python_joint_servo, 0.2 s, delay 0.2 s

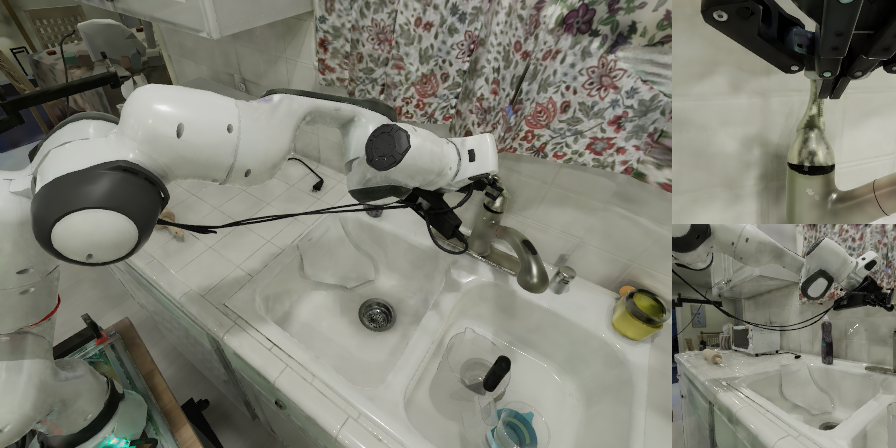R joints -19 30 0 -88 42 175 -44, 811 -331 254, 82 -23 -52, -26 -97 2, 5. Camera 187 -490 687, 51 50 -70, 70 -72 0
arm.servo_j([-0.335, 0.520, -0.009, -1.534, 0.732, 3.046, -0.776])
arm.gripper.move(0.005)

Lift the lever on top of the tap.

arm.servo_j([-0.335, 0.535, -0.018, -1.500, 0.705, 3.011, -0.733])
